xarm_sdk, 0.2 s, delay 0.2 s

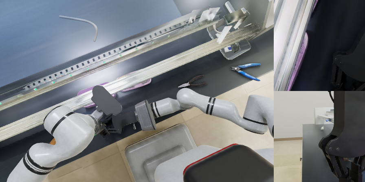R 260 204 15, 12 95 -29, 99 -13 -1, 20. L 261 209 50, 0 0 -100, -96 -29 0, 14. Camera 207 90 716, 18 -8 -98, -40 -91 0
right.set_servo_cartesian([259.7, 203.8, 15.4, -178.6, -73.2, 81.2])
right.set_gripper_position(257)
left.set_servo_cartesian([260.9, 208.7, 49.6, -179.8, -0.1, -73.1])
left.set_gripper_position(177)

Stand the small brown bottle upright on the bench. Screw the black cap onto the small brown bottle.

right.set_servo_cartesian([259.6, 203.9, 15.5, -178.5, -73.3, 81.1])
right.set_gripper_position(100)
left.set_servo_cartesian([261.0, 210.2, 47.0, -179.9, 0.2, -110.6])
left.set_gripper_position(131)
